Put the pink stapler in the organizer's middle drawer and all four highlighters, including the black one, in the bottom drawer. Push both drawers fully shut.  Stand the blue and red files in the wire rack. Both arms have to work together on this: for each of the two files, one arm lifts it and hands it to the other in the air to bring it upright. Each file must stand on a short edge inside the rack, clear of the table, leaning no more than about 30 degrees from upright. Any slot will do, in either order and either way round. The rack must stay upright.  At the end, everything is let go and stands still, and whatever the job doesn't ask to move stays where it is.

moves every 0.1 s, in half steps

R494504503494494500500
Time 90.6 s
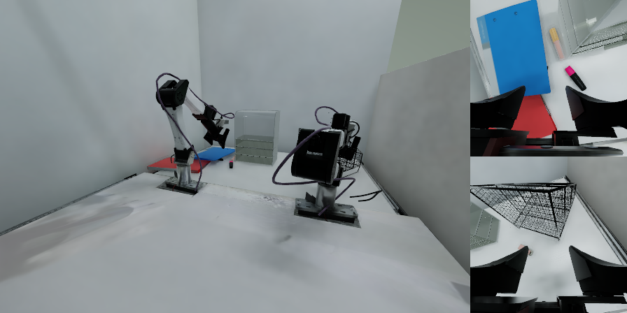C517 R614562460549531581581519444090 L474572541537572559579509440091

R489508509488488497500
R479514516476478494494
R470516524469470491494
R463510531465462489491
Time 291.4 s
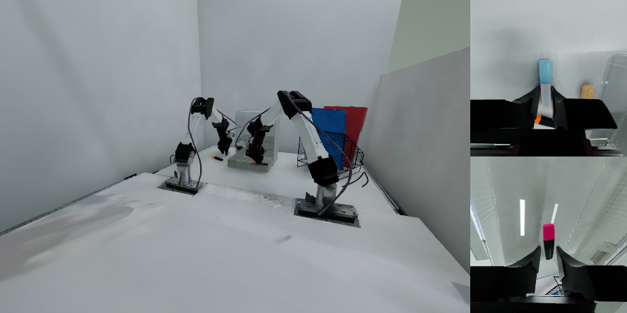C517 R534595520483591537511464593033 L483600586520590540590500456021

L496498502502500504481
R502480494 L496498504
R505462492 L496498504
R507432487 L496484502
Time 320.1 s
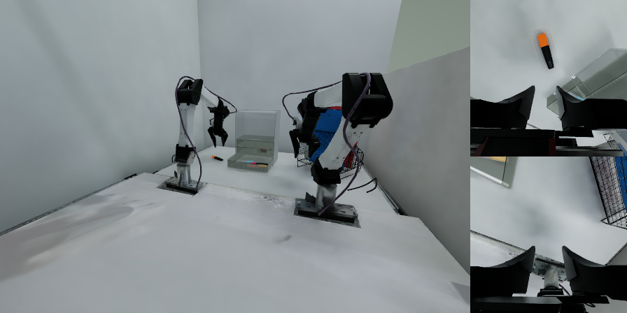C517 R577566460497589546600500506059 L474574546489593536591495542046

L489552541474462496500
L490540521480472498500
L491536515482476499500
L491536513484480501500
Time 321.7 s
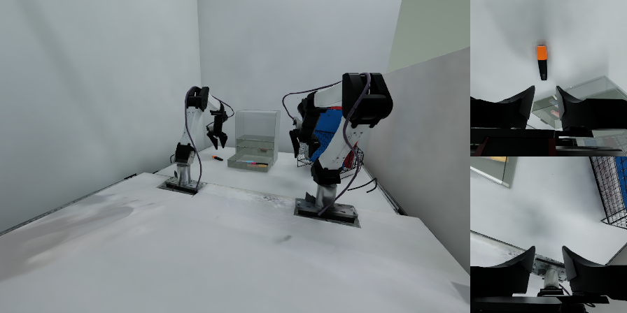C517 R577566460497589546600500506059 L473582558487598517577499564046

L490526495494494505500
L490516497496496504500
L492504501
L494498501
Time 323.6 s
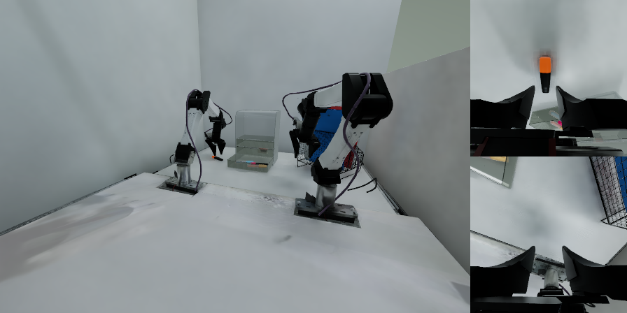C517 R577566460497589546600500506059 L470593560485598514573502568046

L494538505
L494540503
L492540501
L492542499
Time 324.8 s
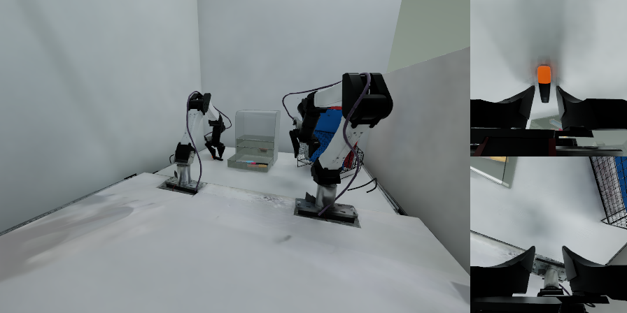C517 R577566460497589546600500506059 L468600561485598514574502567046

L500506498
hold
hold
hold
hold
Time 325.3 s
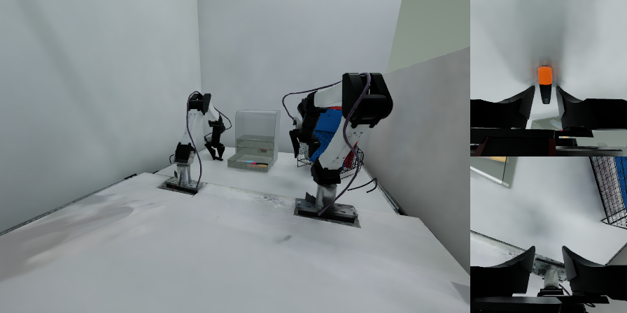C517 R577566460497589546600500506059 L468600561485598514575502567046

L502498502500500498460
L502498502500500498460
L502498500500500500466
L502498500500500500477
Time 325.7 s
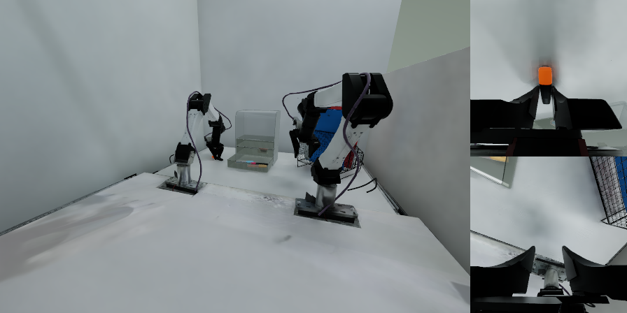C517 R577566460497589546600500506059 L468600561485598514575502567024

L502498500500500500477
L502498500500500500477
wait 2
L502480500
L502462500
L503434488502510500490
L504410478504522500490
L505412462506536502490
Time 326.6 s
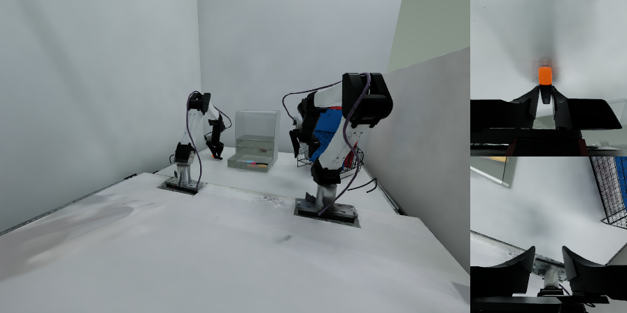C517 R577566460497589546600500506059 L468597559484598513577504564024

L506414452510548503490
L509436441510554503490
L511458437510560505490
L513468445510560505490
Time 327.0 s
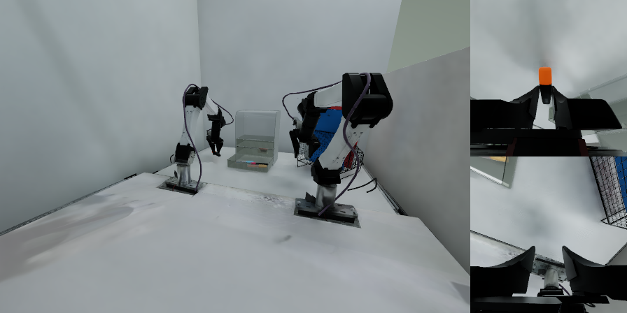C517 R577566460497589546600500506059 L468589550486598517589505544024

L512468451514560503490
L514464457516560501490
L516462457516562501490
L517462459516562501490
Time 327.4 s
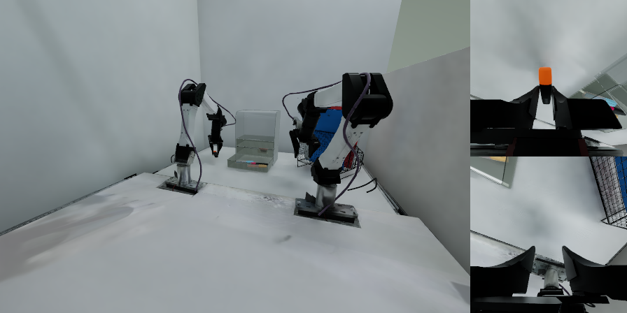C517 R577566460497589546600500506059 L468587542489597523598507519024

L518466457516562501490
L516470453514562501490
L514470453514560499490
L516470455514560499490
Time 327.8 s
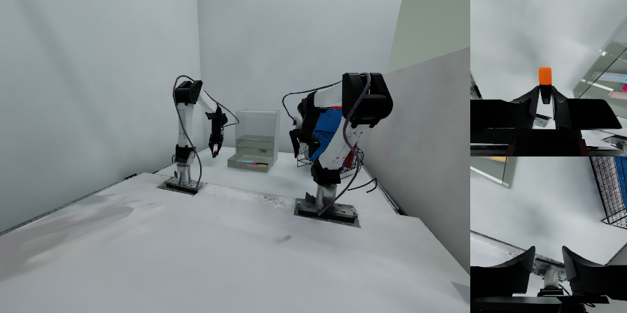C517 R577566460497589546600500506059 L469584534494596528599509491024

L518472455514560499490
L522474456512562501490
L524476456512562501490
L526478456510562501490
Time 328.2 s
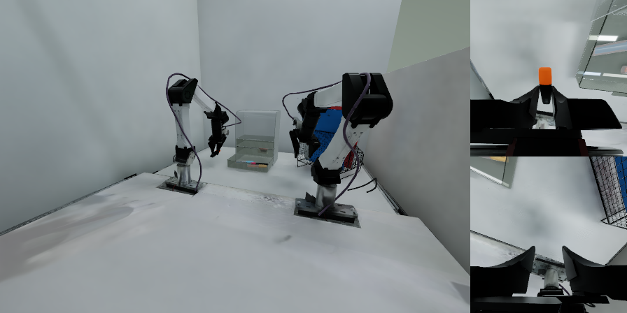C517 R577566460497589546600500506059 L471581526501595531593511465024

L526480456510560501490
L532480458510560501490
L534480459510560501490
L539482461508560503490
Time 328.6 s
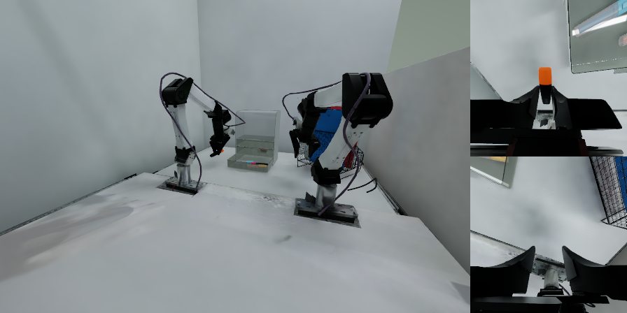C517 R577566460497589546600500506059 L475579520507594533579515441024

L541484463508560503490
L547486468506560504490
L551488468503558506490
L566488479501558506490
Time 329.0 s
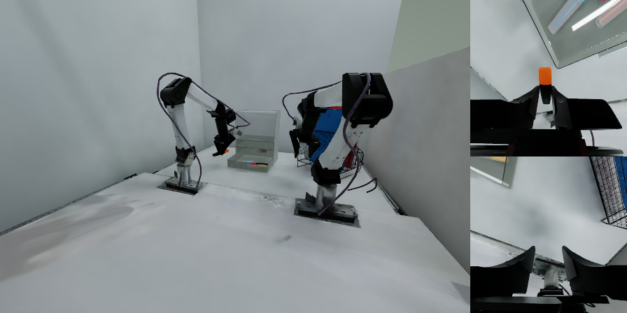C517 R577566460497589546600500506059 L481578517513594533562518424024

L583486491501558506490
L599486510501552506490
L605486519501548506490
L599488520500542506490
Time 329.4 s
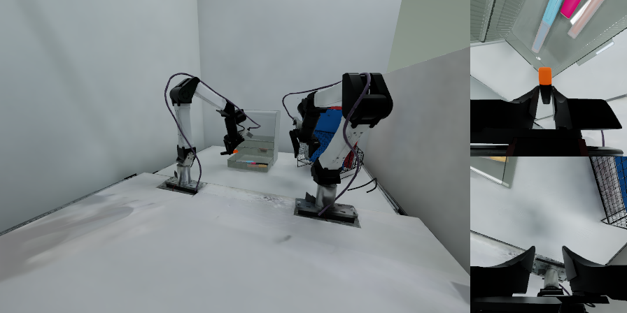C517 R577566460497589546600500506059 L496578517515595528537521410024

L595490522500540506490
L595492520500538506490
L591494516500538506490
L567520510498530504490
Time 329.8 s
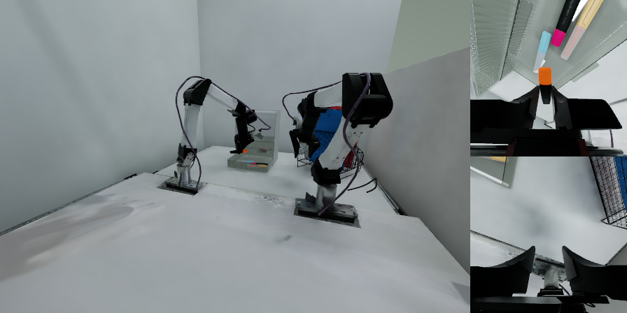C517 R577566460497589546600500506059 L509578521515596525521522405024

L540546505498522502490
L518540499498514500490
L514546501500510496490
L510546499500506494490
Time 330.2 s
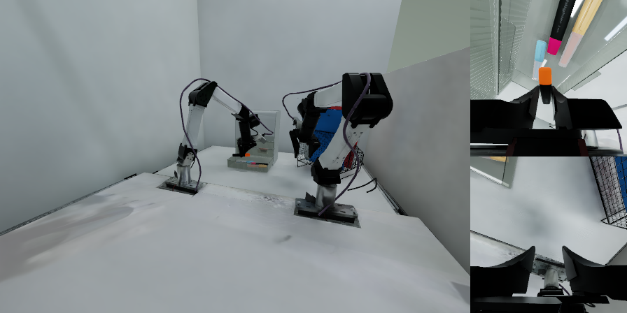C517 R577566460497589546600500506059 L512584522514596523514521403024

L508552499500504494490
L508540499500504494490
L508534499500504494490
L508526499501504492490
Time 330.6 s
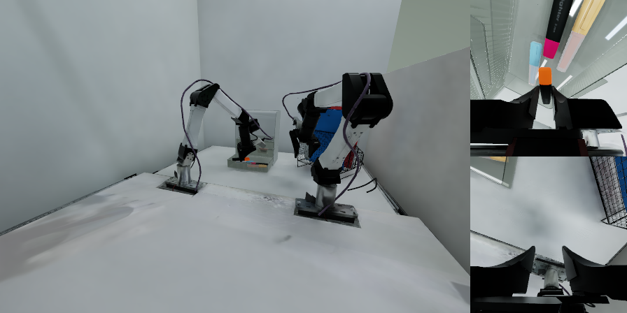C517 R577566460497589546600500506059 L511590522514596523513521403025

L506526497501504492490
L504524496500502494490
L504524496
L504522498
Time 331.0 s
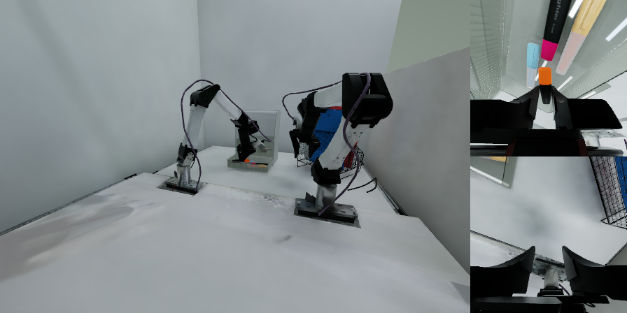C517 R577566460497589546600500506059 L511593521515596523513522403025

L502524496
L500524494
L500520496
L502514496
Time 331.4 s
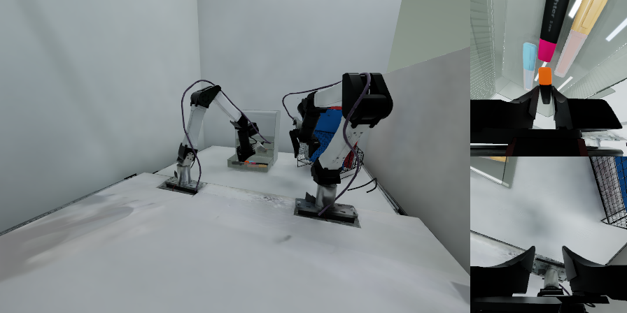C517 R577566460497589546600500506059 L511596521515596524513522403025

L504508498
L504506498
L502506498
L502506496
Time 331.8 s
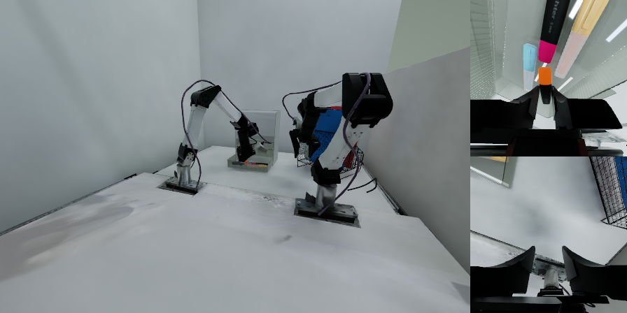C517 R577566460497589546600500506059 L511596521516596524513522403025

L500506496
L502504498
hold
hold
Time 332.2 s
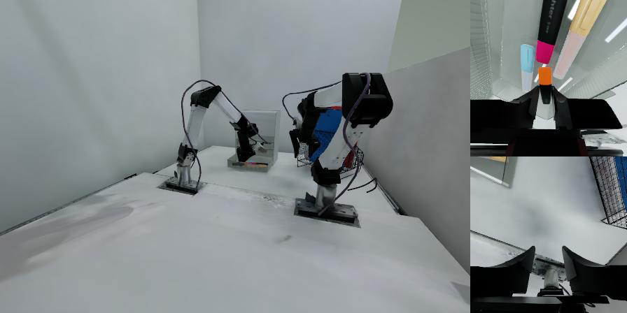C517 R577566460497589546600500506059 L511597521517596523513521403025

hold
hold
hold
L498498500500500500514
L498498500500500500510
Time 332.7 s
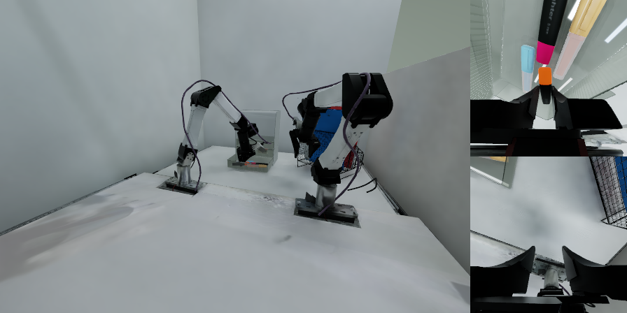C517 R577566460497589546600500506059 L511597521517596523513521403030

L498498500500500500509
hold
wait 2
L498478498
L497456494
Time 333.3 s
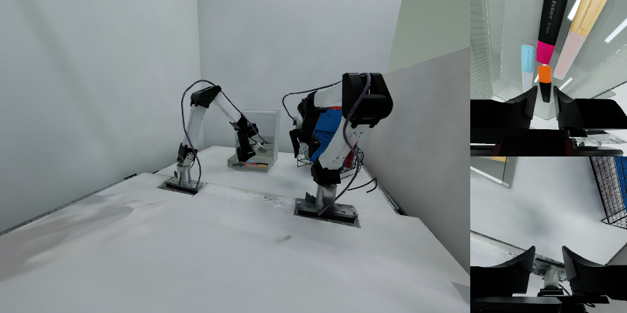C517 R577566460497589546600500506059 L511597521517596523512521403034

L491414489
L491372485502498496500
L500370478509488483506
L507392468516478471506
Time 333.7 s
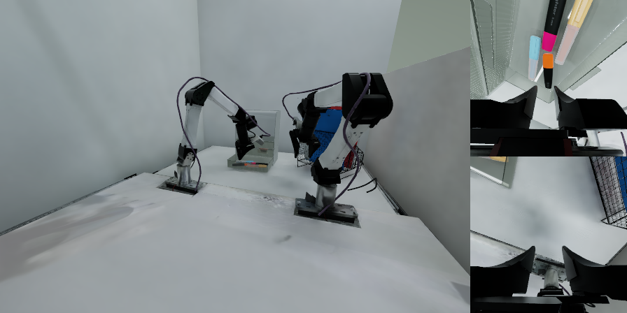C517 R577566460497589546600500506059 L509584519520595525515522404037

L503436458517468467511
L502472450517462467507
L509486459519458463510
L517482469524454458506
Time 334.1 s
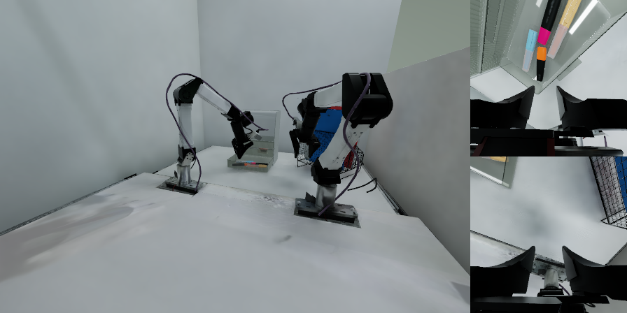C517 R577566460497589546600500506059 L507581510527590533529525408049

L524476478526454452510
L528474482528452448507
L529478484529452446511
L529484486529450446506
